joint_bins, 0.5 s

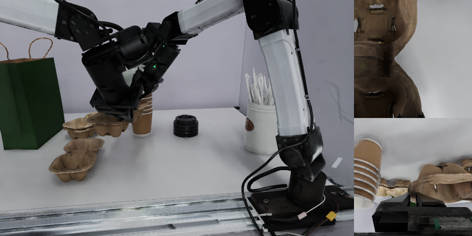R joints 38 109 92 -40 -18 -25, 347 -56 164, 20 57 -80, -94 35 1, 8. L joints -77 116 101 -52 -31 -51, 186 -44 155, 57 -21 -80, -36 -93 -1, 10. Camera -395 -84 339, 94 -13 -31, -13 -99 0

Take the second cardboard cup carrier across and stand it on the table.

128 128 128 128 128 128 12 129 128 128 129 128 128 99
